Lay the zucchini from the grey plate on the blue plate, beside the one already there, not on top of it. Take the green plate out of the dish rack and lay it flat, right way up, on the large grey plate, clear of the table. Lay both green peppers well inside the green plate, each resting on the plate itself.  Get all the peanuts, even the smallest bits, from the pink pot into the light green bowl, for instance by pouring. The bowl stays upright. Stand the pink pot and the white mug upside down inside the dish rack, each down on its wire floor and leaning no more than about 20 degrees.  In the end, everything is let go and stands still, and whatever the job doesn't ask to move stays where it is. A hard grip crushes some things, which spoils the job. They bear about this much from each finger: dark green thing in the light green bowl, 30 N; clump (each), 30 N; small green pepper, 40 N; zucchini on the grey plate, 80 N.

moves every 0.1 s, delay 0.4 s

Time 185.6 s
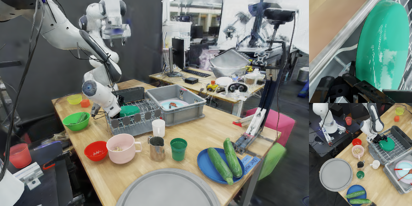C524 R447608464518569570517427566089e394467383

R504462527506483501500
R505463529505483502500
R503462531504482502500
R501461533503480502500
R499460535502479503500
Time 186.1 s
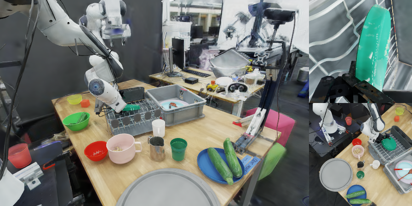C524 R447599472508562578504422562089e395465381

R497460536502479503500
R495463537501482503500
R493468538500485503500
R493480532499490503500
R494490524499494502500
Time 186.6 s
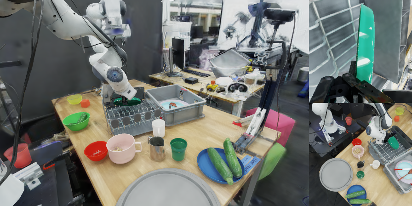C524 R449585486486558580487419557089e398465379

R495498516499496502500
R496501511498497502500
R496500509498497502500
R496498509498497502500
R496496509498498502500
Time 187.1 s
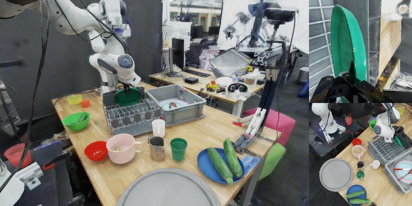C524 R447575497477557579481418554089e399466380

R496497507498498503500
R497498504498498502500
R497500502498498502500
R497500500498498502500
R497500500498499502500
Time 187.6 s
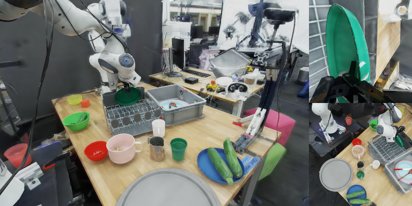C524 R446575500475557578480418554089e399468382

R497500499498499502500
R498499500
hold
hold
hold
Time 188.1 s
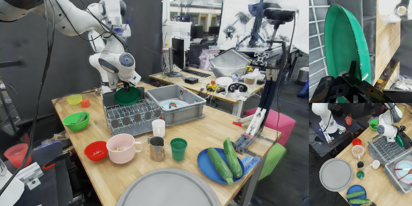C524 R446575501475558578481418554089e399468382

hold
hold
R501500499501500500460
R501500499501500500460
R501500499500500500460
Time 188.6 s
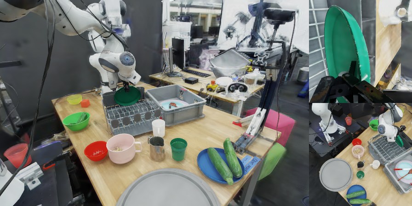C524 R445575501474558577481419555089e399468382

R500500500500500500460
R500500500500499500460
R499500500500499500460
R500500500500500500460
R500500500500500500467
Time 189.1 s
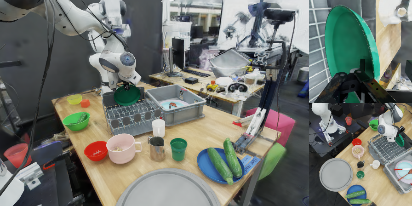C524 R446575501474558577482419555059e399468382

R500500500500500500478
R500500500500500500488
R499500500500500500490
R500500500500500500490
R500500500500500500490
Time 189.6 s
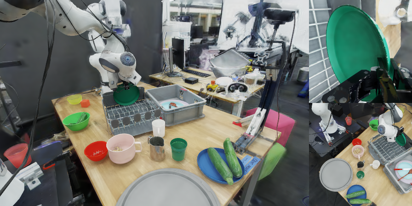C524 R446575501473558577482418555011e399468382

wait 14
R502477495
R504454490
R504431490
R502415490
R501433475498499498490
R500459459494497495490
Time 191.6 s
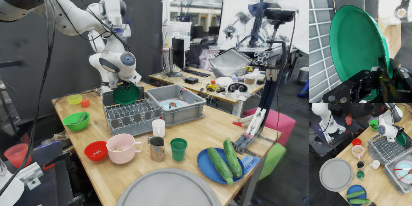C524 R446574501473558577481419555011e399467381

R500483446491496493490
R497496452492497495490
R497498452492496495490
R497497451491496494490
R499495447490495492490
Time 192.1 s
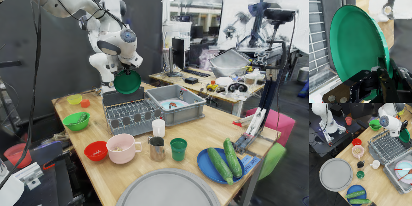C524 R451551495474562574474422557011e397457371

R497493456493497494490
R497492455493497494490
R498493453492496493490
R500494448491496492490
R499493458493497493490
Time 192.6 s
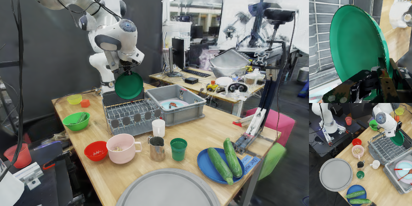C524 R455552479476573564463432563011e396452363

R499493457494497493490
R499494455493497492490
R500495450492496491490
R498494460494497493490
R498494459494497493490
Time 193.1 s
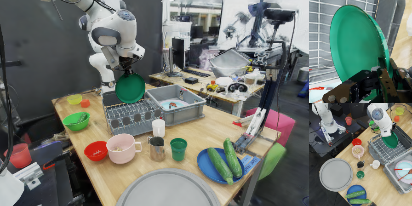C524 R457551465479581555453442567011e394448355

R499494457494497492490
R500496452493496491490
R497495461495497493490
R497495460495496493490
R499496457494496493490
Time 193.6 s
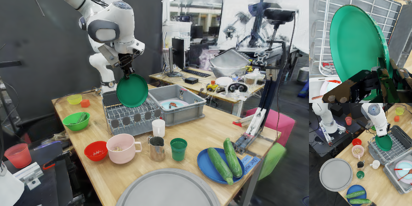C524 R461551449486589543442457570011e393444345

R501497452493495492490
R499496461496497494490
R499496460496496493490
R499497458495495492490
R500497453494495491490
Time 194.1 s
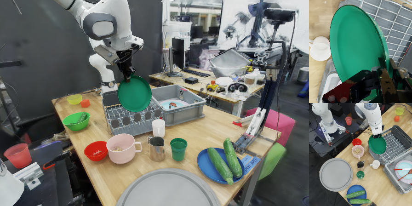C524 R465551433494595531434473570011e391442336

R497497463496496494490
R497497463496496494490
R497497461495495493490
R498498456493494492490
R495498465495495494490
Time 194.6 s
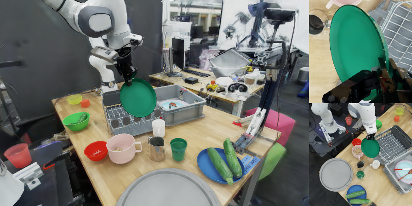C524 R469551417502598521428487568010e389441327

R494499463495495494490
R495500460494494493490
R497502455493494492490
R494501464495495494490
R494504465495495494490
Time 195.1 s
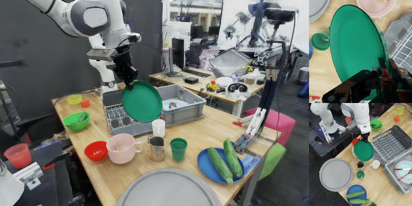C524 R473550403511599512423501564010e386441319

R495506464495494493490
R497509459493494492490
R496508468496495494490
R496511470496494493490
R497514469496494493490
